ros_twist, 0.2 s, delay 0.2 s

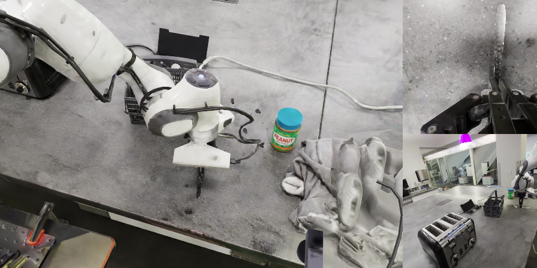R 452 -440 14, 1 0 -100, -17 99 0, 7. Camera -114 -601 853, 63 18 -76, 28 -96 0

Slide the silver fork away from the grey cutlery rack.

twist: {linear: {x: -0.004, y: -0.005, z: 0.000}, angular: {x: -0.01, y: -0.01, z: 0.00}}
gripper: {position: 0.005}
